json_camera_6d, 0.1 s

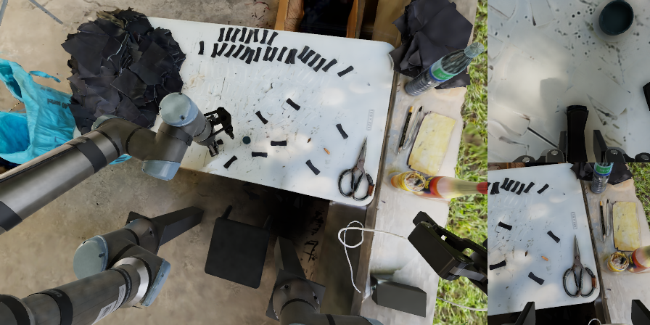R 297 92 276, 27 -34 90, 94 31 -16, 88. L -111 -72 726, 11 15 98, 40 90 -18, 29. Camera 724, -13 -10 -99
{"right": {"position": [0.297, 0.092, 0.276], "rotation": [0.225, -0.890, -0.398, 0.937, 0.309, -0.161], "gripper": 0.088}, "left": {"position": [-0.111, -0.072, 0.726], "rotation": [0.911, -0.410, -0.041, 0.397, 0.900, -0.180], "gripper": 0.029}}

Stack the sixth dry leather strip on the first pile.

{"right": {"position": [0.297, 0.092, 0.276], "rotation": [0.225, -0.890, -0.398, 0.937, 0.309, -0.161], "gripper": 0.088}, "left": {"position": [-0.089, -0.045, 0.707], "rotation": [0.871, -0.490, -0.031, 0.478, 0.860, -0.179], "gripper": 0.028}}
